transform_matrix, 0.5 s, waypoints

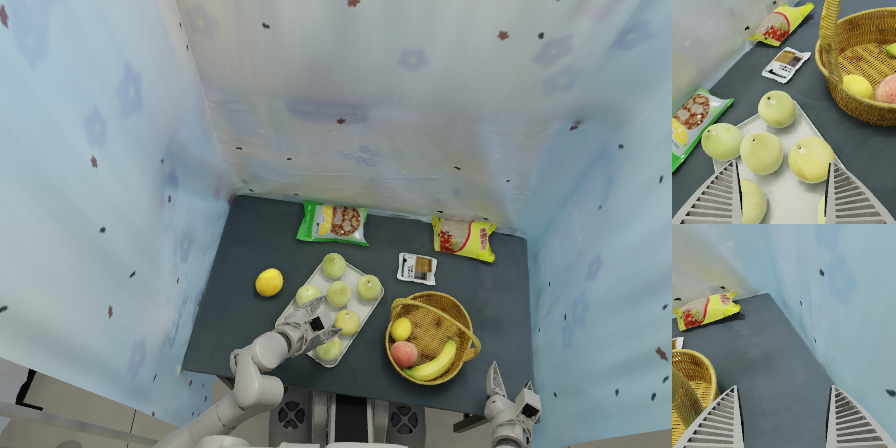R 253 -393 150, 74 -31 -60, -46 -88 -10, 85. L 390 74 160, 53 -42 -74, -81 -50 -30, 85. Camera -4 53 1374, 48 1 -87, 4 -100 1
right matrix: 0.498 -0.458 0.736 0.253 -0.349 -0.883 -0.314 -0.393 0.794 -0.100 -0.600 0.150; gripper: 0.085
left matrix: 0.241 -0.812 0.532 0.390 -0.760 -0.499 -0.417 0.074 0.604 -0.303 -0.737 0.160; gripper: 0.085

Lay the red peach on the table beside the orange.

right matrix: 0.498 -0.458 0.737 0.253 -0.348 -0.883 -0.314 -0.393 0.794 -0.100 -0.599 0.150; gripper: 0.086
left matrix: -0.291 -0.876 0.385 0.327 -0.823 0.024 -0.567 -0.069 0.487 -0.482 -0.728 0.171
